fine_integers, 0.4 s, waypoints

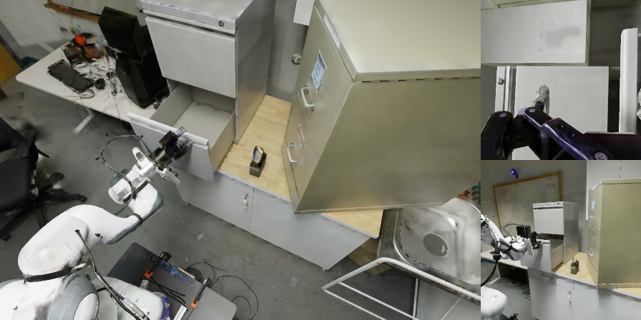R 559 126 375, 93 -28 24, 25 2 -97, 82. Camera 108 -355 1104, 50 28 -82, 50 -87 0
55907,12649,37490,-8374,12421,-14762,8190

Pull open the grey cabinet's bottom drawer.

53529,12194,37429,-7602,12021,-14830,8169
